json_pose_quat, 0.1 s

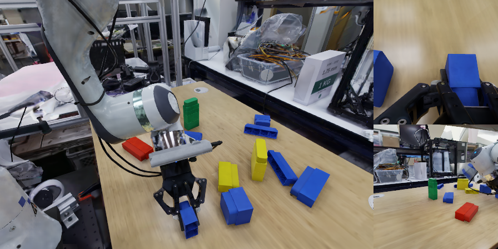R 335 -191 34, -19 -68 -71, -96 27 0, 32. Camera 214 -398 474, 44 71 -55, 83 -55 -4
{"arm": {"position": [0.335, -0.191, 0.034], "rotation": [0.306, 0.559, -0.735, 0.232], "gripper": 0.032}}

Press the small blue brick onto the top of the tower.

{"arm": {"position": [0.335, -0.191, 0.046], "rotation": [0.306, 0.561, -0.734, 0.229], "gripper": 0.000}}
